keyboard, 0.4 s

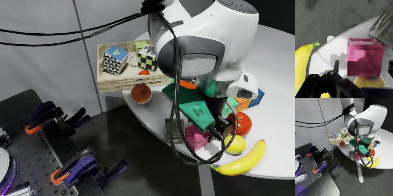R 148 465 340, 0 100 -1, -51 0 86, 76. Camera 519, -1 70 71, 100 1 0

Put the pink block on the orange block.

> f13
